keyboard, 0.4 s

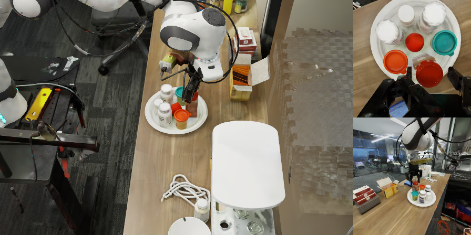R 49 1044 957, -16 98 8, 42 -1 91, 58. Camera 1147, 0 77 63, 100 0 0

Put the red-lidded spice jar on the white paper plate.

> a1 r50 k1 z8
